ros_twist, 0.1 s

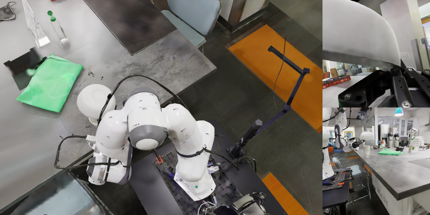R 378 191 213, 67 -66 33, -64 -75 -19, 5. Camera -211 289 1305, 39 -23 -89, -52 -85 -1

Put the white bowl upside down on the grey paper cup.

twist: {linear: {x: -0.017, y: -0.001, z: -0.044}, angular: {x: -0.43, y: 0.13, z: 0.09}}
gripper: {position: 0.000}
